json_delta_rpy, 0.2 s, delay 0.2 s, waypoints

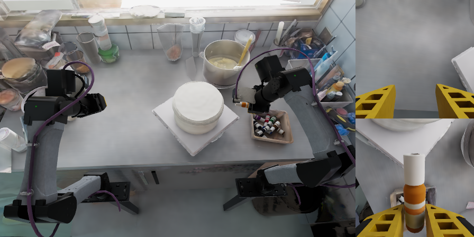R 255 -268 257, 31 9 -95, 94 -18 29, 19. L 244 318 304, 60 -9 -79, 15 -96 23, 41. Camera -176 32 882, 52 -2 -85, -3 -100 0

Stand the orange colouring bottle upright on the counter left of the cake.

{"right": {"position": {"x": 23.6, "y": 141.0, "z": 43.3}, "rotation": {"roll": 4.0, "pitch": -23.4, "yaw": 19.8}, "grip": 0.05}, "left": {"position": {"x": -16.4, "y": -59.0, "z": 11.5}, "rotation": {"roll": -28.5, "pitch": -6.0, "yaw": 15.6}, "grip": 0.43}}
